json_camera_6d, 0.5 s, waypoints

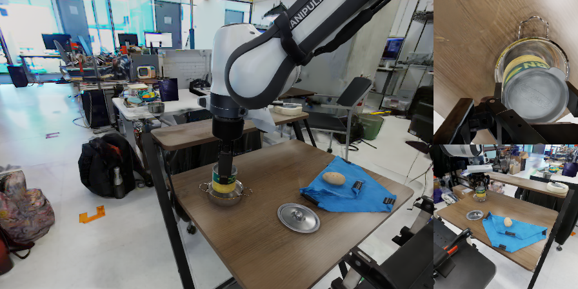R 22 79 570, -3 90 43, -8 43 -90, 65. Camera 382, 4 -90 -43
{"arm": {"position": [0.022, 0.079, 0.570], "rotation": [0.996, 0.067, -0.061, -0.084, 0.430, -0.899], "gripper": 0.065}}

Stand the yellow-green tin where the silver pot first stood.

{"arm": {"position": [0.083, 0.036, 0.594], "rotation": [0.996, 0.064, -0.059, -0.080, 0.421, -0.904], "gripper": 0.025}}
